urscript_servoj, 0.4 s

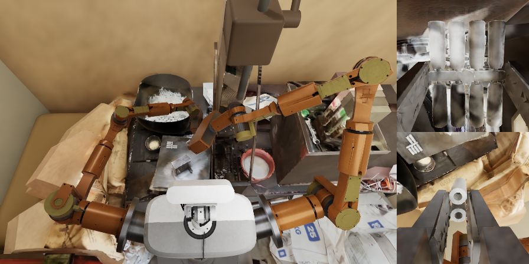R joints 47 72 150 116 113 -21 39, 280 24 482, 10 52 -85, -90 42 14, 8. L joints 0 92 13 -54 -113 53 33, 553 -37 108, -2 -29 -96, -100 7 0, 43. Camera -152 13 1286, 51 -2 -86, -3 -100 1
servoj([0.8174, 1.2589, 2.6251, 2.0168, 1.9774, -0.3727, 0.6825]) # right
rq_move(231) # right
servoj([0.0051, 1.6011, 0.2348, -0.9358, -1.9665, 0.9242, 0.5839]) # left
rq_move(125) # left

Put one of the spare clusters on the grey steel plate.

servoj([0.8182, 1.2622, 2.6205, 2.0125, 1.9779, -0.3706, 0.6872]) # right
rq_move(255) # right
servoj([-0.0803, 1.3935, 0.2702, -1.3615, -1.8523, 0.8446, 0.3400]) # left
rq_move(137) # left
